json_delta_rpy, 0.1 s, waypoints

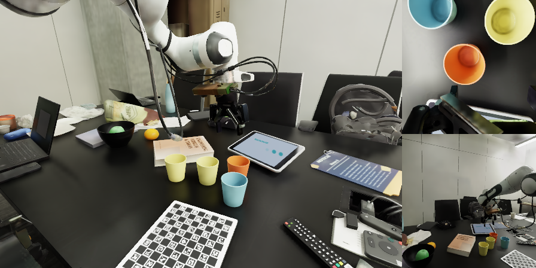R 767 -54 166, -3 -14 -99, 16 98 -15, 87. Camera 157 -366 427, 76 54 -36, 58 -82 -1

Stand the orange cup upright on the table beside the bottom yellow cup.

{"done": true}
